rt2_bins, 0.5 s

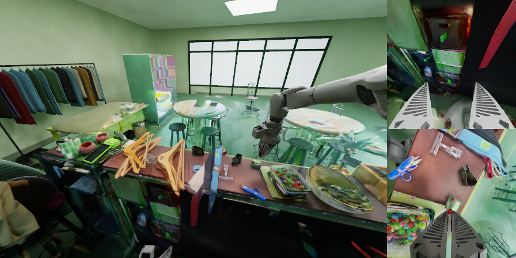R 516 -371 106, 14 -2 -99, 97 20 13, 9. L 213 204 -232, 76 0 -65, -1 -100 -1, 119. Base. Camera -106 27 597, 89 0 -46, 0 -100 0

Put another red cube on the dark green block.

0 132 129 96 127 129 124 255 128 128 128 128 128 128 2 128 128 128
